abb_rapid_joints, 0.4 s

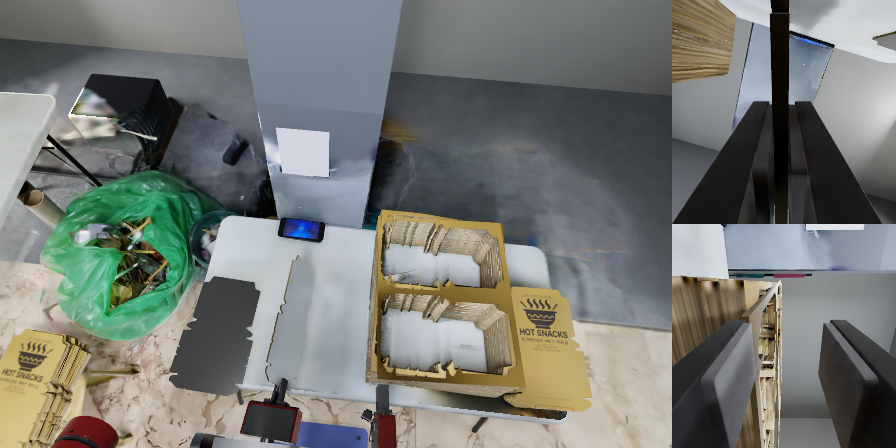R joints 50 -128 83 82 149 -41 -101, 243 -159 231, 100 7 -1, 1 0 100, 30. L joints -55 -101 147 -61 139 72 40, 250 116 122, 99 -9 -7, 7 96 -28, 5. Camera 77 -28 1398, 49 3 -87, 10 -99 2
T_ROB_R: MoveAbsJ [50.2,-127.7,82.9,82.2,149.1,-41.4,-101.5], vmax, fine, tool0;
T_ROB_R: g_MoveTo 30.0;
T_ROB_L: MoveAbsJ [-55.2,-100.8,147.4,-60.6,139.1,72.4,40.4], vmax, fine, tool0;
T_ROB_L: g_MoveTo 4.5;

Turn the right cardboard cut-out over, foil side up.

T_ROB_R: g_MoveTo 30.4;
T_ROB_L: MoveAbsJ [-56.2,-101.2,145.9,-57.9,141.2,71.7,20.4], vmax, fine, tool0;
T_ROB_L: g_MoveTo 0.0;
